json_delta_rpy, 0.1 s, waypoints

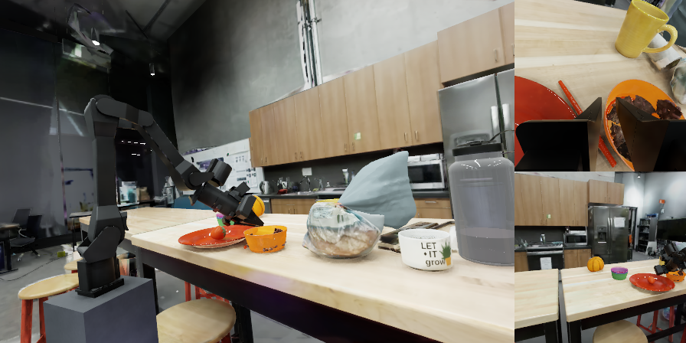R 350 -194 58, 53 -60 -60, -59 -77 25, 17. Camera -300 -549 191, 89 46 3, 46 -88 -11

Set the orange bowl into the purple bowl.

{"arm": {"position": {"x": -0.2, "y": 0.1, "z": -6.5}, "rotation": {"roll": 0.2, "pitch": 0.3, "yaw": -0.3}}}
